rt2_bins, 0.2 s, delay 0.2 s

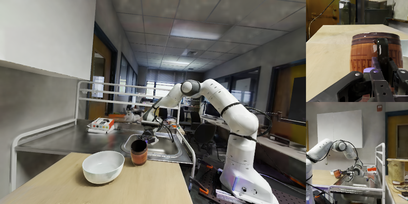R 482 198 95, -40 91 2, 91 40 -1, 14. Camera 90 731 383, 54 -84 -5, -83 -54 9

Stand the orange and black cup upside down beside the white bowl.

0 128 129 122 128 128 129 254
